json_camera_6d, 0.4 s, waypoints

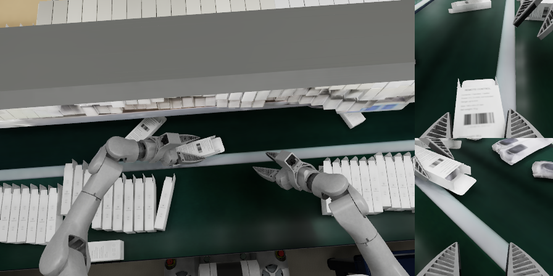R 195 85 1284, -48 -18 86, 67 -71 23, 60. L -31 40 1328, 75 0 66, 28 90 -32, 70. Camera 1313, -2 -35 -94
{"right": {"position": [0.195, 0.085, 1.284], "rotation": [-0.565, -0.684, -0.461, 0.668, -0.708, 0.232], "gripper": 0.060}, "left": {"position": [-0.031, 0.040, 1.328], "rotation": [0.600, -0.431, -0.674, 0.285, 0.903, -0.323], "gripper": 0.070}}

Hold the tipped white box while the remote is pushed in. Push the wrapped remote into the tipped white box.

{"right": {"position": [0.202, 0.058, 1.285], "rotation": [-0.465, -0.753, -0.466, 0.770, -0.604, 0.206], "gripper": 0.062}, "left": {"position": [-0.057, 0.004, 1.345], "rotation": [0.541, -0.560, -0.628, 0.492, 0.816, -0.304], "gripper": 0.068}}
